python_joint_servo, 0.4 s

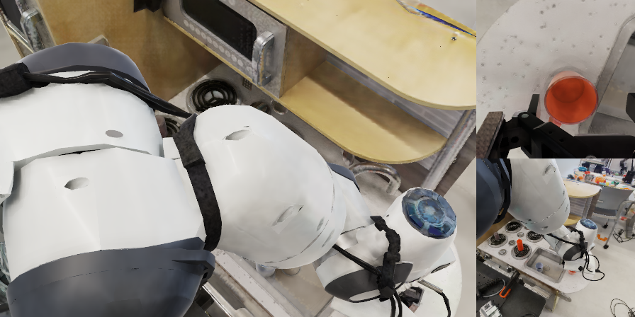R joints -31 60 4 -91 -5 152 -46, 586 -297 48, -1 2 -100, -36 93 2, 87. Camera 238 -348 898, 37 41 -83, 74 -67 0
arm.servo_j([-0.538, 1.052, 0.063, -1.593, -0.085, 2.645, -0.796])
arm.gripper.move(0.087)

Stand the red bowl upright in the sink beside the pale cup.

arm.servo_j([-0.525, 1.095, 0.048, -1.549, -0.089, 2.664, -0.785])
arm.gripper.move(0.088)
